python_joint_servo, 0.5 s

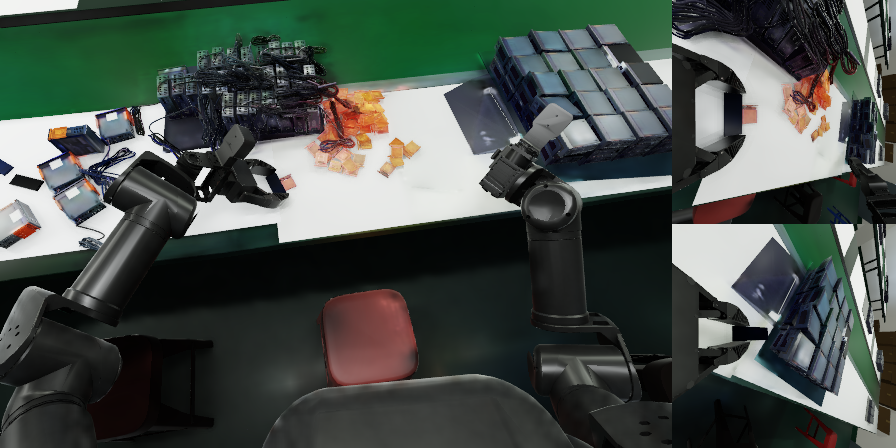R joints -20 -19 -7 -98 -69 46 -80, 536 -457 52, 43 -58 -69, -80 -60 0, 28. L joints -56 32 -57 -69 24 28 -50, 597 89 7, 23 -68 -70, -94 -33 1, 72. Camera 140 24 734, 42 -6 -91, -15 -99 0
right.servo_j([-0.358, -0.333, -0.115, -1.714, -1.212, 0.808, -1.396])
right.gripper.move(0.028)
left.servo_j([-0.974, 0.565, -0.998, -1.206, 0.416, 0.497, -0.873])
left.gripper.move(0.072)

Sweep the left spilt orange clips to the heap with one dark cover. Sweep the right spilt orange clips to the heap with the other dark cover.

right.gripper.move(0.023)
left.servo_j([-0.997, 0.487, -1.007, -1.155, 0.404, 0.516, -0.841])
left.gripper.move(0.068)
